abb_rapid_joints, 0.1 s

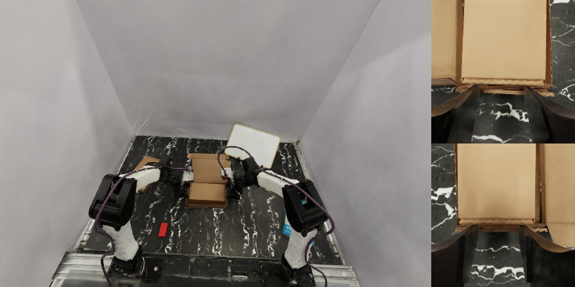R joints 21 109 67 -23 -47 -57, 334 -62 59, -1 78 -62, 100 0 0, 55. L joints -10 105 62 -32 49 70, 330 139 57, 4 -78 -63, -100 -4 -1, 54. Camera -104 6 887, 68 0 -73, 3 -100 3
T_ROB_R: MoveAbsJ [21.4,109.2,67.1,-23.0,-47.3,-56.8], vmax, fine, tool0;
T_ROB_R: g_MoveTo 55.3;
T_ROB_L: MoveAbsJ [-9.9,105.0,62.2,-32.0,49.4,70.2], vmax, fine, tool0;
T_ROB_L: g_MoveTo 54.5;

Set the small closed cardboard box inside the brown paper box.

T_ROB_R: MoveAbsJ [21.7,109.6,65.7,-21.2,-48.5,-56.2], vmax, fine, tool0;
T_ROB_R: g_MoveTo 55.4;
T_ROB_L: MoveAbsJ [-10.0,106.0,60.1,-30.8,52.3,70.6], vmax, fine, tool0;
T_ROB_L: g_MoveTo 55.3;
